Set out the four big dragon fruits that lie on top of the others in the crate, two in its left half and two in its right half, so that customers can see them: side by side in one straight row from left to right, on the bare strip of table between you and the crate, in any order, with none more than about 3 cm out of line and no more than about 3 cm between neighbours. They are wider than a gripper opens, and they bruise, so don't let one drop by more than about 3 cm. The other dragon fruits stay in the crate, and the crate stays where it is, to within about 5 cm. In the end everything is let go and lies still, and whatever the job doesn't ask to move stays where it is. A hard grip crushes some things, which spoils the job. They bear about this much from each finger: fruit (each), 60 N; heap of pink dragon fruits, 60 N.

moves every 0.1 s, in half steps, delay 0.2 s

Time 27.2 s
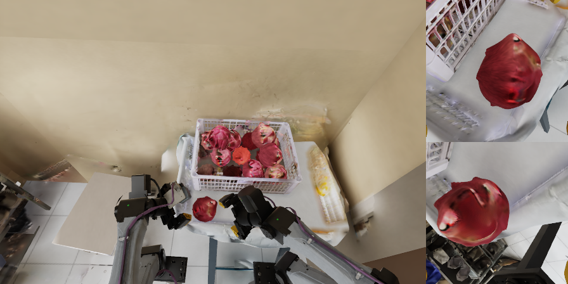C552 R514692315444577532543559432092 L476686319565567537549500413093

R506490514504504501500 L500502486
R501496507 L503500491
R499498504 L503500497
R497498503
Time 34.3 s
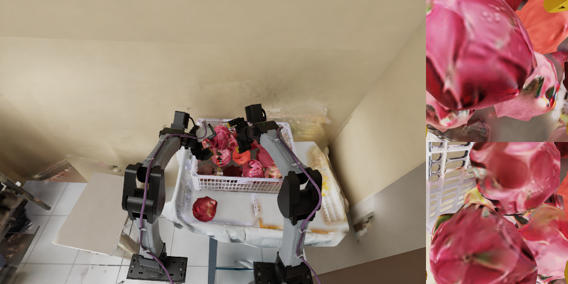C552 R523680400456575550537565434092 L498687389566564538543509410093

R481498543518476507500 L498486531520474500500
R481490540520478508500 L495482528518476498500
R482492536517480508500 L495482526517478500500
R483494531516482507500 L496482521516480498500
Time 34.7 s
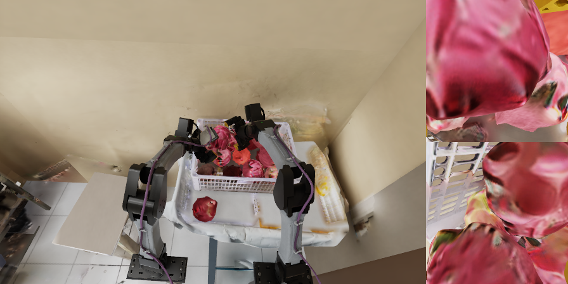C552 R521683405452573548543568440092 L499691390563563544550510414093

R485496530514484505500 L496480518516482498500
R483496520513488507500 L497480520514486500500
R483496514511490506500 L499482521513486501500
R483494512511492506500 L499482518513488501500
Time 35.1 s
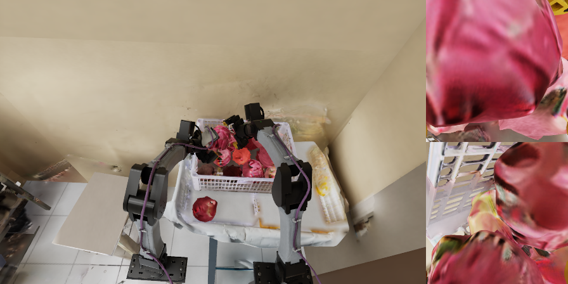C552 R520684407449572548545569444092 L500692391562562548554511416093

R485496510509492506500 L497482517513488501500
R486498509509492506500 L495484517511490500500
R487500507507492504500 L493484516510490501500
R487500507507492504500 L493486516510490501500
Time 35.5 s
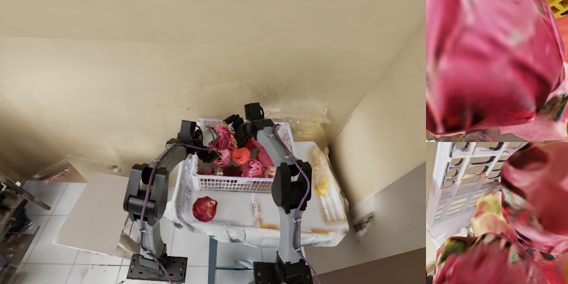C552 R520684408449571549544571445092 L501692392561562549554512417093

R487500507506492506500 L493486516510490501500
R490502504506492506500 L494486511508492500500
R492506503503494503500 L496488507506494500500
R494508500 L497486503506496500500
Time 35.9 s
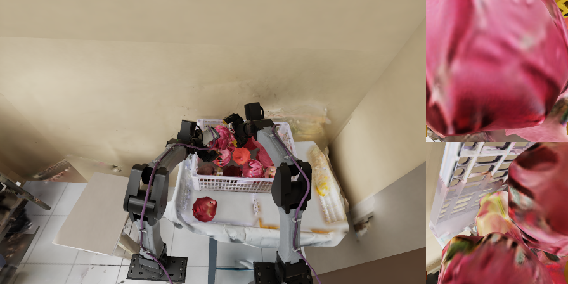C552 R519683409447568550544573448092 L500692393560561552556514419093

R497504500 L499486501
L500490500
hold
hold
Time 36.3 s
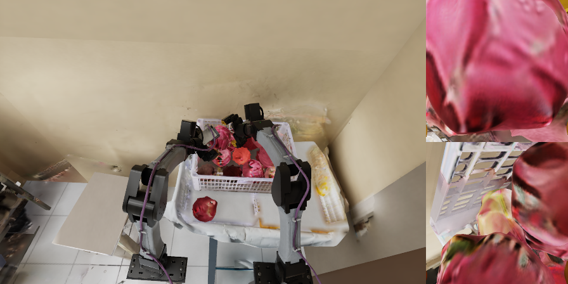C552 R518683409445568549545573449092 L500690394559560555558516420093

L501504499
L501504499
L500504497
L501504499
L501504499
L499504499
L499504499
L499504499
R493502496 L507504504
R486504492 L516502510
R489504492 L516502510
R486502489 L516502515
R483496489 L514502522
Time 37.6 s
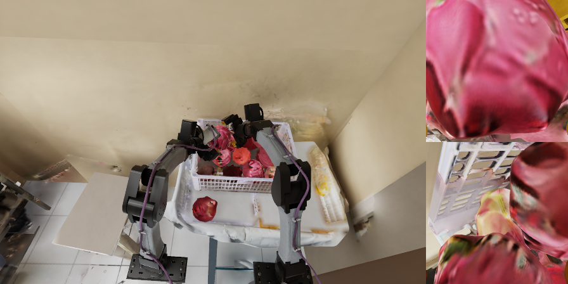C552 R518685408445568548545573448092 L501689393559560554557516420093

R481498487 L516500521
R479498485 L519502524
R476498482 L521506521
R474500480 L521506521
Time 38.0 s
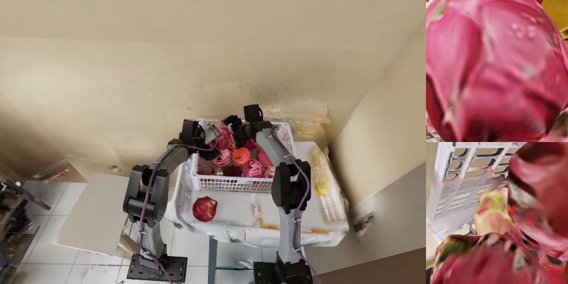C552 R517685408445567549545574449092 L501689394558559556559517421093

R477502478496500499500 L523504517499504499500
R479502476 L523504514
R479504476494498500500 L524504512500506497500
R480504475494498500500 L523504514500506497500
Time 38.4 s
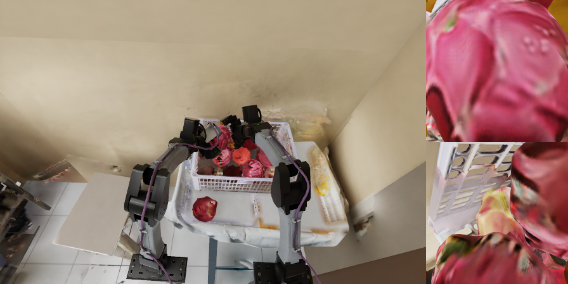C552 R516685408445567550544574450092 L502688396557559557559518422093

R480504475494498500500 L521504512500506497500
R480504475493498499495 L523504511500506497495
R480502475493496499495 L523504511500506497495
R483504475493496499493 L523504511500506497493
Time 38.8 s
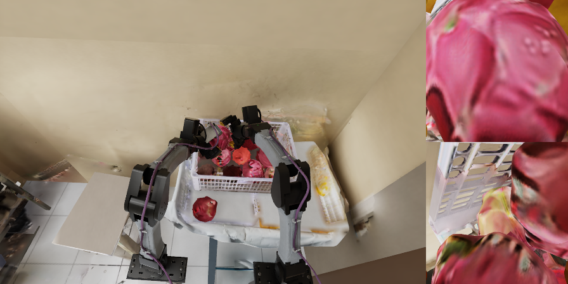C552 R516685408445566551544575450091 L502688396557560557560518422091

R486506475493496499495 L523502508501508496500
R486504475493496499495 L523502508501508496500
R486506475492496500500 L523500508501508496500
R486504478492494500506 L523500508503508494506
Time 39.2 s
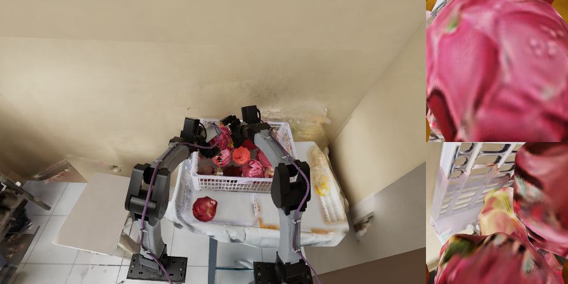C552 R516684409446566552543575450089 L501688396556561556560517422089

R486504478492494500500 L523500508504508496500
R486504478493494501500 L523500508504508496500
R486504478493494501500 L523500508504508496500
R487504479493494501500 L523500508504508496500
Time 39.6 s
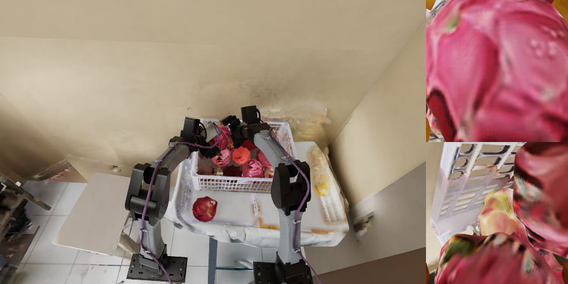C552 R516684409447566553543575450089 L501689396556561556560517422088

R486504480493492501500 L523500508504508496500
R484504479493492501500 L523500508504508496500
R486504480493492501500 L523500508504508496500
R486504480493492501500 L523500508504508496500
R484504479493492501500 L523500508504508496500
R486504480493492501500 L523500508504508496500
R486504480493492501500 L523500508504508496500
R486504480493492501500 L523500508504508496500
R477470475494484503500 L524460510514516489500
R470438471496476504500 L526418508522524483500
R473416448489472503500 L532394490521532476500
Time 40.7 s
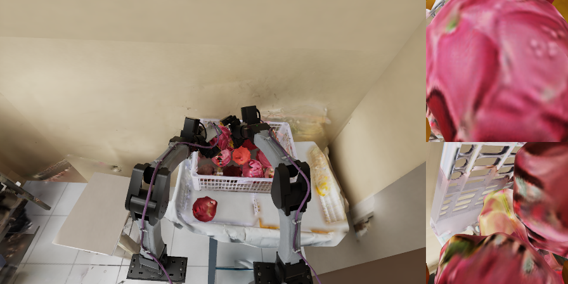C552 R516684408447567553544574449089 L502689396556561556560516422088

R471400432484470504500 L538372476524536470500
R474406418485476507500 L538366456524532470500
R476414410485482510500 L536362437522526471500
R472434428489486514506 L533370449525522474500
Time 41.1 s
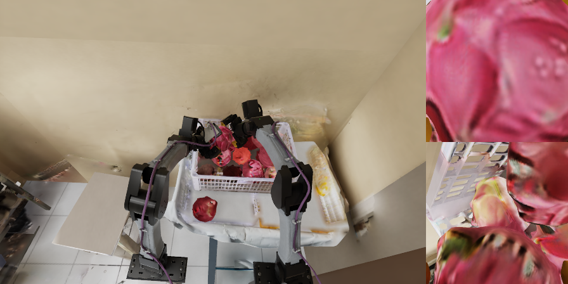C552 R519677401451576543553565446087 L504686392565559547553509416086

R479428418492488511500 L536366440525522471500
R481438439496490513500 L538376459528520474500
R486446425493492510500 L538384442524520473500
R489450414493494507500 L539390429519518471500
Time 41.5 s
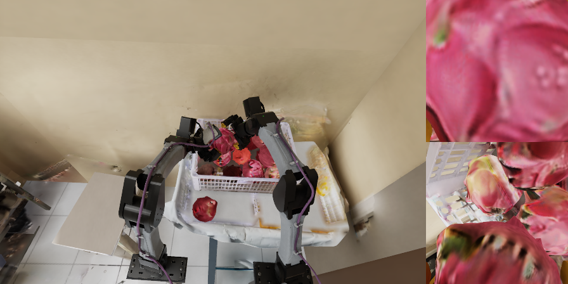C552 R519672392451578538554562442086 L504682384568559543550505413086

R495452400490498504500 L540392410514518472500
R493452424494496506500 L537392436518516473500
R496452426497500506500 L536392437521516473507
R498462422496502504500 L535400433518518473500
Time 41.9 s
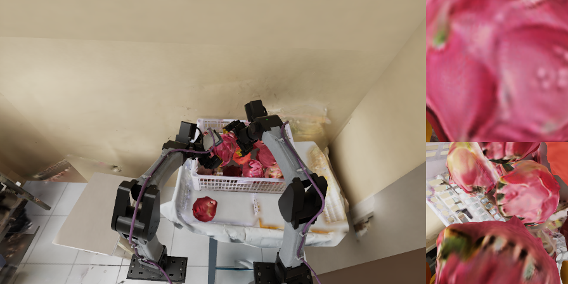C552 R521670380454582534554557438086 L506679372571560537548498412086

R502470409493504504500 L534408419514518474500
R505466407494506506500 L534404416514520474500
R507468407494508506500 L536406415515520473500
R510474409494510506500 L534410416514520474500
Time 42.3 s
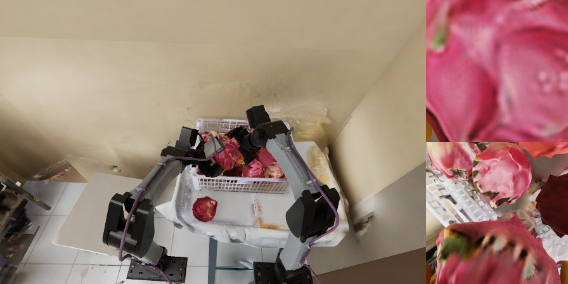C552 R523668368457584533553553434086 L508678360572562531544494411086

R509482411494512509500 L533422415511522477500
R509490414497514511500 L532430416510524479500
R506492425499514513500 L530436423511522480500
R502506438504516518500 L528452435513522481500
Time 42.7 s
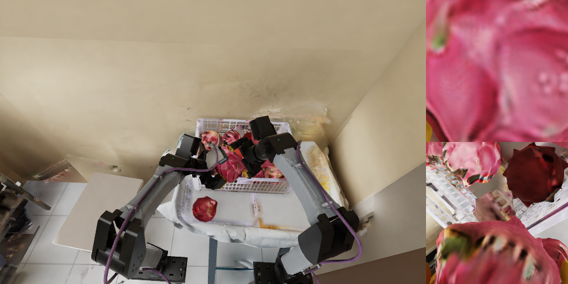C552 R526668353459586532548550428086 L510677345573565522538489408086

R499518449507520521500 L525468443514520486500
R498520465509518523500 L525472457515518487500
R493524476512520525500 L522484469518520493500
R490526485513520530500 L521492479520520497500
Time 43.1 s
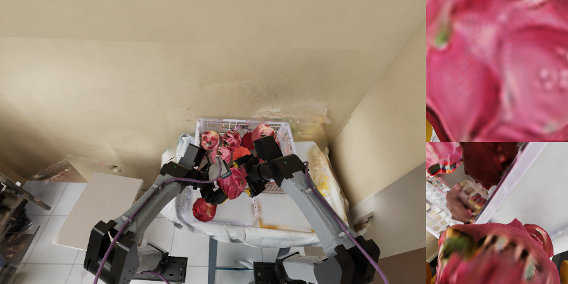C552 R529675338459586532539548421085 L511682331571570509530482406086

R489522494516520530500 L520494486520520497500
R486526500515520534506 L521508490520520500506
R482530504515520537500 L521522498518522504500
R479524510515518537500 L523528503518522504500
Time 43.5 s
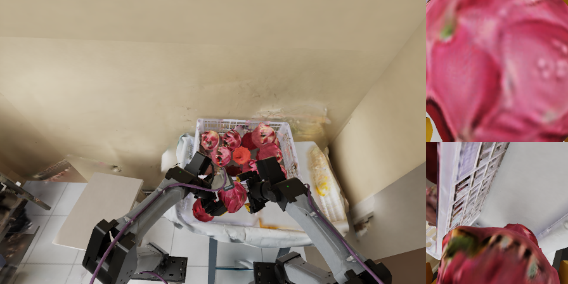C552 R530685331457583536527550418083 L510688324564577502525481405085

R473522519517518542500 L520542508516520510500
R466516531523518548500 L519552515514518514500
R465500541526516548500 L516548521516514513500
R465482558530522546500 L506550523513510524500
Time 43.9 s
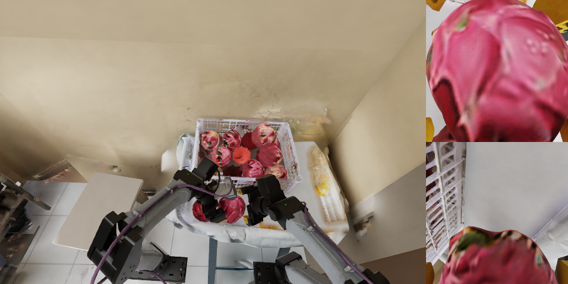C552 R531702324454581535515546413082 L511696320555583494517482403082

R474470581536534543500 L486554514506504540500
R488488572529534531500 L485552513505502532500
R499500566523528520500 L485544513504500521500
R500500500500500500500 L500500500500500500500
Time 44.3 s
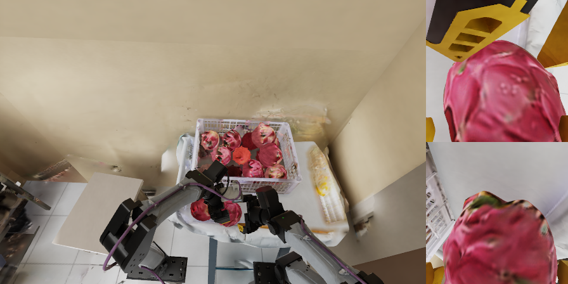C552 R526707322443573538503549413082 L515703322547588495513488402082

R500500500500500500500
R497492506
R497492506
R499492507
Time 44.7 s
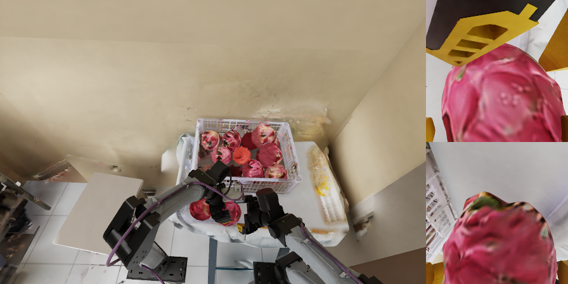C552 R527707322444573540503550413082 L515703322547588495513488402082

R497492506
R497492506
R499492507
R499492507
R497492506
R497492506
R497492506
R499492507497500503514 L499502501501500501508
R500492506497500503511
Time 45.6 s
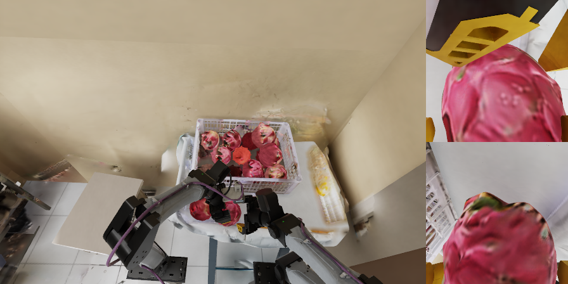C552 R527707322444573540503550413082 L515703322547588495513488402082

R511490508497500503507
R521486515
R534484514 L499500501501500501514
R545484514 L497500500501500501512
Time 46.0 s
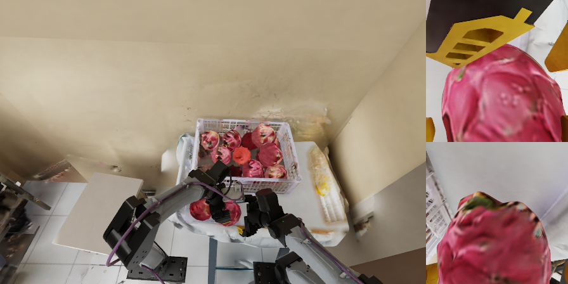C552 R527708321443573537505548412092 L515703322547588495513488402082

R548472511506504500500 L489494500500500503507
R543456511511504500500 L480490497
R533428512520504500500 L469468498
R528410511521504498500 L460444498
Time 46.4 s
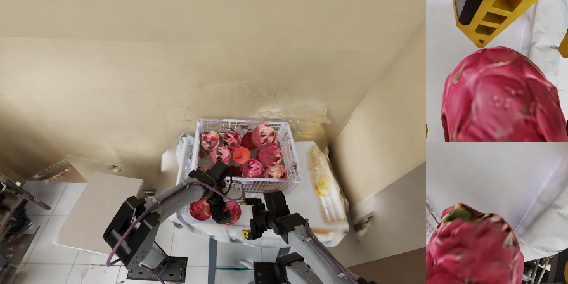C552 R533709316442576529505540408092 L515702323548588496513489401093

R528408511521506498500 L458424498
R531418508517508497500 L458414495
R533430504514508497500 L459418485
R533434504513508496500 L457424481494504503500
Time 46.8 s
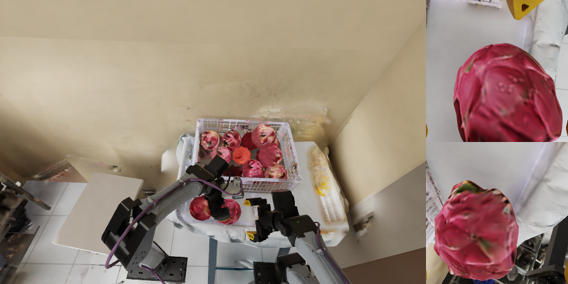C552 R535699313441574531506543410092 L513694326548588498514490401093

R530436510514508497500 L459436479493504504500
R527440512517508497500 L462442476492504503500
R523452520517508497500 L469458475492504503500
R520462525518508496500 L473470473493504501500
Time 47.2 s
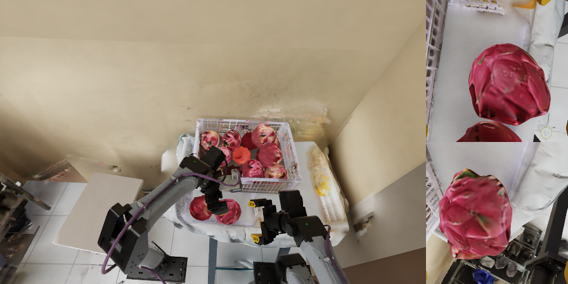C552 R537694309441575529506541409092 L510685327547588499514491401093

R517468531518508496500 L477480475493504501500
R519466535520510497500 L480482478494502500500
R517466539523510497500 L483480480
R517464539523510497500 L483480483
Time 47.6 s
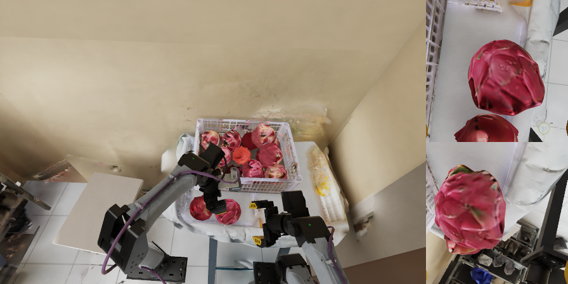C552 R537693307440575527508539408092 L509684326546589497513490401093

R513470535520508497500 L487482485
R510480527517506497500 L491486489
R507490521513504496500 L497494492
R506496517508504497500 L499500496
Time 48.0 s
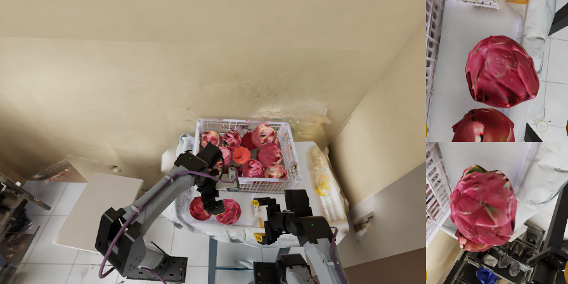C552 R539689310441573534505544411092 L507682324546589497513490401093

R504498513506504497500
R504500507
hold
hold
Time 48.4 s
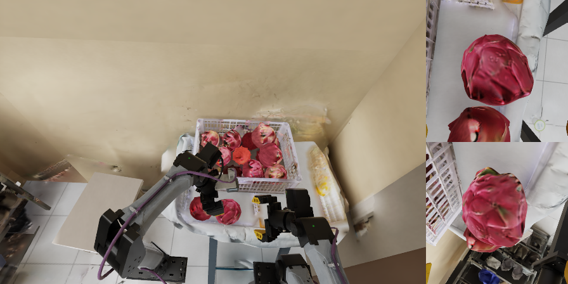C552 R539689313442573537504548413092 L507681323546589495513488401093

hold
hold
R514492520497500497500 L514496517504500496500
R532480542496502496500 L527490532507498493500
R543468559496500493500 L542484546510498490500
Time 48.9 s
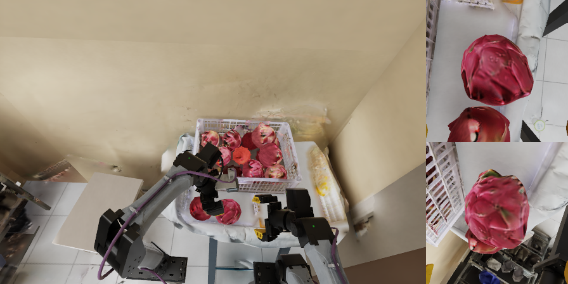C552 R540688313443573539503549413092 L507681324546588495513488401093

R542472558491494492500 L552484559511498489500
R536476546490490493500 L557490564511496489500
R534474542490490493500 L563490567511496486500
R534474542489490492500 L567488569513496484500
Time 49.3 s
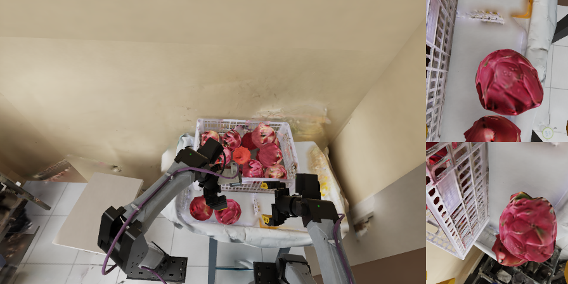C552 R549682327450576542501549413092 L512677330550586500512493401093

R536474543489492492500 L572484573514494483500
R524490524486492495500 L559490557511494486500
R527494521484494493500 L560490559511496486500
R531492525483496492500 L566488561513496484500
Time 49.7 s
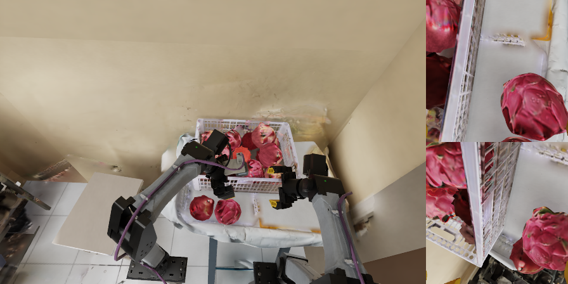C552 R556676338453577543504550414092 L519674340556583507514499401093

R540484539483498489500 L577482573514496483500
R530494527483498492500 L566490559511496486500
R530498524483498492500 L567490557513496484500
R534498525480498492500 L569488559513496484500
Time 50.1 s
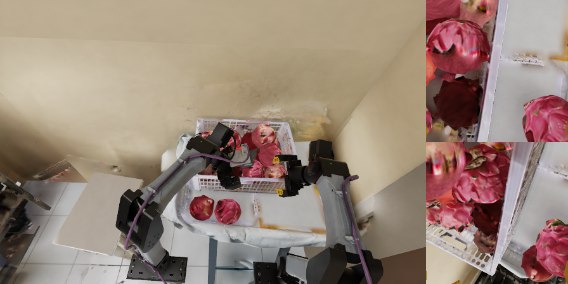C552 R562671347458580543506550413092 L526671348560579513515505401093

R543490539480498492500 L579484568514496483500
R533498526482498493500 L567490557511498486500
R530502521480498495500 L564492552511496486500
R527502515477498495500 L560492547510496484500
